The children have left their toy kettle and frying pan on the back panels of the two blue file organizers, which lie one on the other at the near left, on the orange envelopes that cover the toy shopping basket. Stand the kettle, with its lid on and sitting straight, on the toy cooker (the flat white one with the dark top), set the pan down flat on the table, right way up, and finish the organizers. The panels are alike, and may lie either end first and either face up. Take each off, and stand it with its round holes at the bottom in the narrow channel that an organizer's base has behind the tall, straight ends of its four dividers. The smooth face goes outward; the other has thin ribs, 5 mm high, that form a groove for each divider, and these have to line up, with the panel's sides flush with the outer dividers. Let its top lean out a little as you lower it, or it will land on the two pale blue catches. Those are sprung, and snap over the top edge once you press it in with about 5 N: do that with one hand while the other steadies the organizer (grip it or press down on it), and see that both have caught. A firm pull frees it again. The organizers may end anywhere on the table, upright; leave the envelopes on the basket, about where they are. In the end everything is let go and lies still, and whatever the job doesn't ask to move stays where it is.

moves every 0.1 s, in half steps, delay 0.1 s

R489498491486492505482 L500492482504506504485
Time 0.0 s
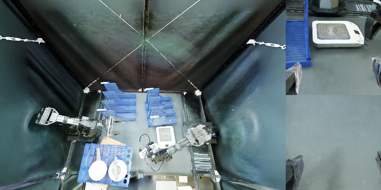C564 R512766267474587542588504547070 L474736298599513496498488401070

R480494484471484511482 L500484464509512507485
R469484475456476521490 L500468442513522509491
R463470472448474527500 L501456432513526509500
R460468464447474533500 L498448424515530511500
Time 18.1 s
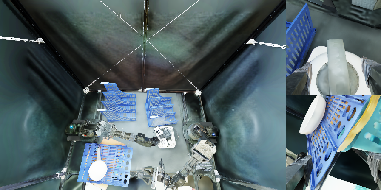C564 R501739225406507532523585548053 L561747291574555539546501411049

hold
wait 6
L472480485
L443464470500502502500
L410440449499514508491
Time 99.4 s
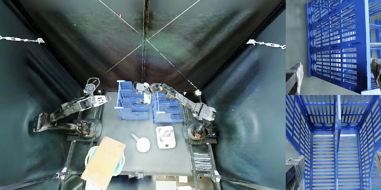C564 R496704346429570500499499600068 L443698340533577555591459502067

done
